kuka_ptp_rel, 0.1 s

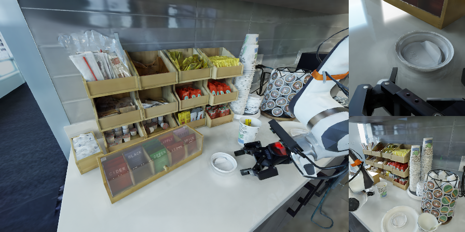R joints 26 24 -33 -153 133 112 14, 482 51 13, 72 53 -45, 59 -80 -1, 88. Camera 378 476 418, 63 -62 -47, -71 -71 -2

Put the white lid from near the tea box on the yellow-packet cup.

PTP_REL {A1 0.21, A2 0.18, A3 0.23, A4 0.35, A5 0.39, A6 0.20, A7 0.15}
